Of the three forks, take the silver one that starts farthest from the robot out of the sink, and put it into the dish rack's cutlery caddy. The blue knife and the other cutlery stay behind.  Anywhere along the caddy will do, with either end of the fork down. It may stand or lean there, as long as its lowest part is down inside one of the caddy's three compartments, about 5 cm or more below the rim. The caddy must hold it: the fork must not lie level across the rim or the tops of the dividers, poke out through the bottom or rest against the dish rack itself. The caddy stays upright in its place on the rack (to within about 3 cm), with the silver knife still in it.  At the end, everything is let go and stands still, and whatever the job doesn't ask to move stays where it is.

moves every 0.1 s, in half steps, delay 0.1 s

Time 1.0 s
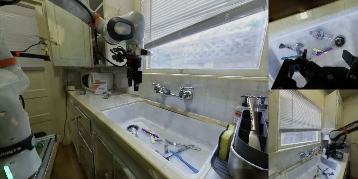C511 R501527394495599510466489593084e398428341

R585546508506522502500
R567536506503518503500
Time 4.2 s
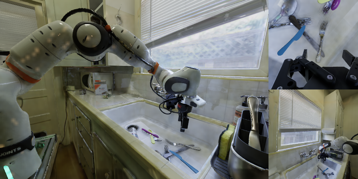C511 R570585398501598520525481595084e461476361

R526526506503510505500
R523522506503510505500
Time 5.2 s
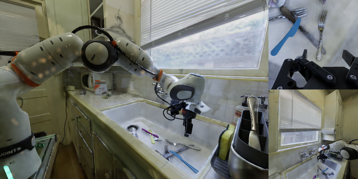C511 R577592399502598521530479593084e465488362

R497502503502504504500
R495502503502504504500
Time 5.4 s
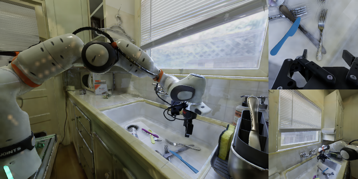C511 R578592399502598521531479593084e465489361

R493500502501504506500
R494502501
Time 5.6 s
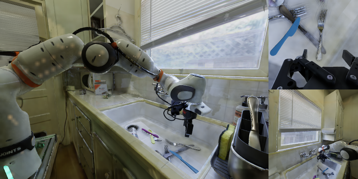C511 R577592399501598521531479593084e465489361

hold
hold
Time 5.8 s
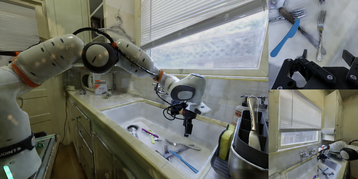C511 R577592400500598522532479592084e465489361

hold
hold
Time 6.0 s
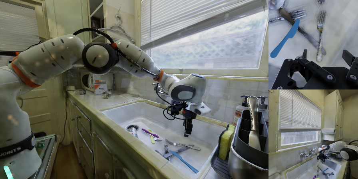C511 R577592400500598522533480592084e465489361

hold
hold
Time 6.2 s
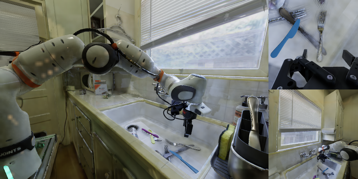C511 R577592399500598522533480592084e465490361

hold
hold
R495524512500500500460
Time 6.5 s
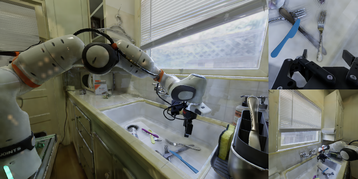C511 R577592399500598521533480592084e465490361

R492550525498498499460
R490576534496498499460
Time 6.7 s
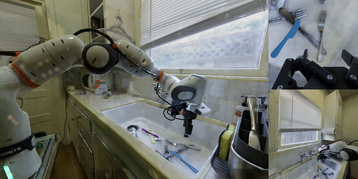C511 R577593399500598521533480592077e466490362

R493590540497498497460
R500588541497500495460
